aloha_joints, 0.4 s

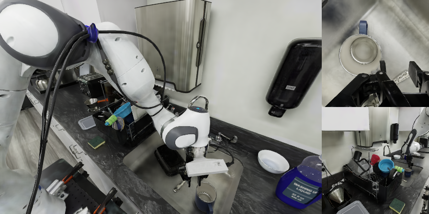R joints -22 35 -20 -118 0 149 -78, 405 -409 22, -15 -12 -98, -61 79 0, 40. Camera 67 -469 605, 72 46 -52, 53 -85 -3
[-0.377, 0.608, -0.356, -2.064, -0.004, 2.593, -1.353, 0.46]

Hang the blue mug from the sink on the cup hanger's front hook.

[-0.418, 0.651, -0.321, -2.021, 0.024, 2.607, -1.390, 0.46]
